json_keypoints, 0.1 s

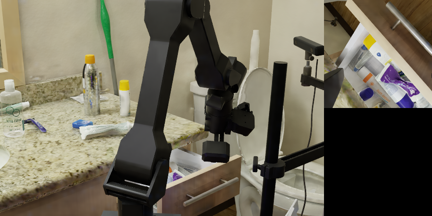R 416 -132 42, 54 3 -84, -84 2 -54, 86. Camera -641 -105 467, 95 9 -30, 10 -100 0
{"arm": {"points": [351.2, -136.4, 142.5, 460.5, -133.5, 70.0, 371.2, -131.3, 13.0]}}

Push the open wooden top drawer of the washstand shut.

{"arm": {"points": [340.7, -156.7, 98.7, 446.8, -165.0, 22.0, 359.3, -134.3, -29.2]}}
